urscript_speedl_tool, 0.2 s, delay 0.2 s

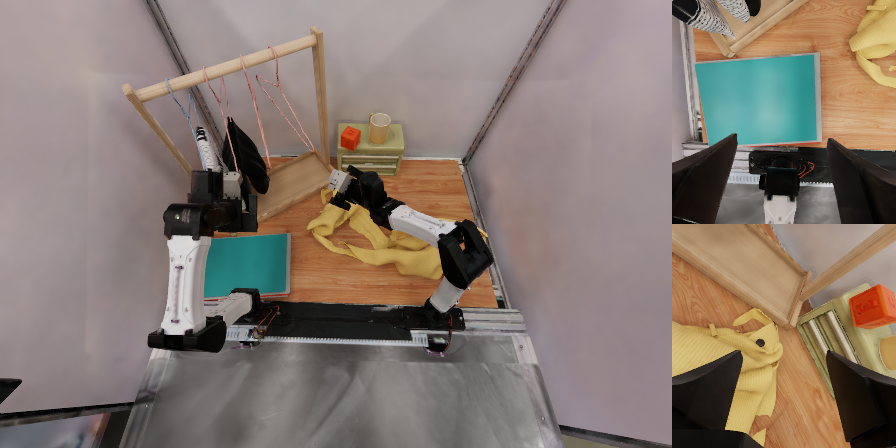R 24 743 603, -61 32 72, 49 -57 66, 86. L -282 655 393, 1 80 60, 100 0 -3, 87. Camera 954, -1 86 51, 100 1 0

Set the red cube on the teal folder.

speedl(in_tool([-0.005, 0.059, 0.069, -0.49, -0.06, 0.47]), a=5) # right
rq_move(1) # right
speedl(in_tool([0.000, 0.000, 0.000, 0.00, 0.00, 0.00]), a=5) # left
rq_move(0) # left
